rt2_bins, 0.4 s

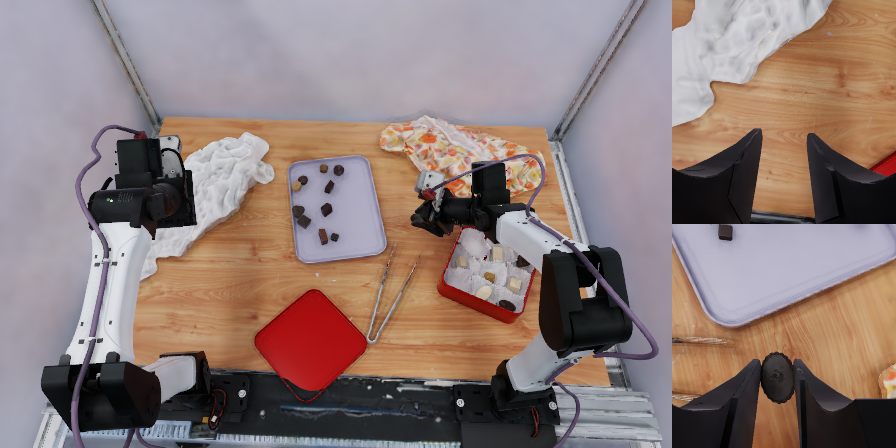R 372 -138 118, 34 80 -49, 94 -28 20, 25. L 288 335 239, 63 7 -77, 12 -99 0, 32. Camera -168 14 976, 51 3 -86, 4 -100 -1

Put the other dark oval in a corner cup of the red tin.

0 104 97 127 119 128 143 211 128 128 128 128 128 128 163
